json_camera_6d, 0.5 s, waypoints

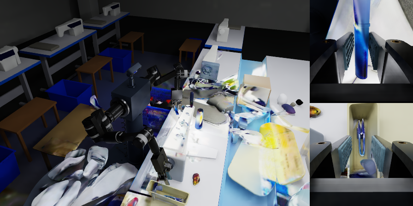R 76 439 1323, 32 84 43, -36 53 -77, 30. L 187 52 2066, 1 83 56, 99 -9 11, 21. Base. Camera 1285, 0 -83 -56
{"right": {"position": [0.076, 0.439, 1.323], "rotation": [0.875, -0.088, -0.477, -0.364, 0.530, -0.766], "gripper": 0.030}, "left": {"position": [0.187, 0.052, 2.066], "rotation": [-0.138, -0.552, 0.822, 0.990, -0.088, 0.108], "gripper": 0.021}, "base": [0.000, 0.000, 0.000]}

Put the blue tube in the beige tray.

{"right": {"position": [0.076, 0.439, 1.323], "rotation": [0.875, -0.088, -0.476, -0.363, 0.531, -0.766], "gripper": 0.031}, "left": {"position": [0.263, -0.096, 2.087], "rotation": [-0.584, -0.379, 0.718, 0.808, -0.357, 0.469], "gripper": 0.016}, "base": [0.000, 0.000, 0.002]}
